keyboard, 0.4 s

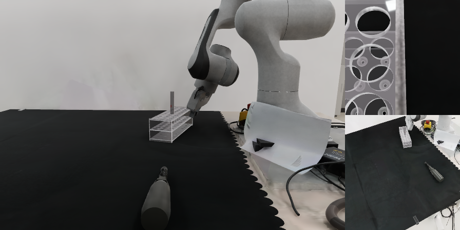R 87 222 1081, -35 93 13, 36 0 93, 31. Camera 272, 0 21 98, 100 0 0

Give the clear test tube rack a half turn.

> z2
